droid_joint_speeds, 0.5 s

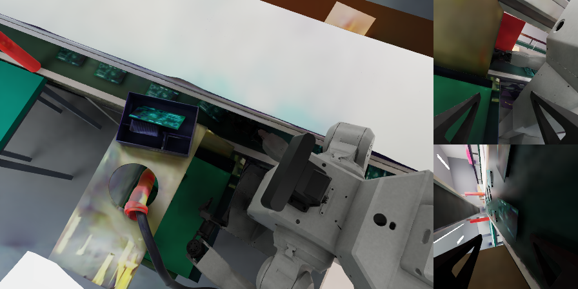R joints 30 8 -15 107 -89 -7 -6, 423 -324 47, 93 -16 -34, -34 5 -94, 89. L joints -35 26 4 -124 15 18 78, 240 117 207, 1 -98 -21, -94 -7 32, 89. Camera 244 141 1275, 13 -23 -96, -86 -51 0

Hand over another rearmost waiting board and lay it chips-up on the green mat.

[-0.27, -0.01, -0.05, -0.18, 0.04, -0.03, -0.08, 0.00, 0.00, 0.00, 0.00, 0.00, 0.00, 0.00, 0.00, 0.00]
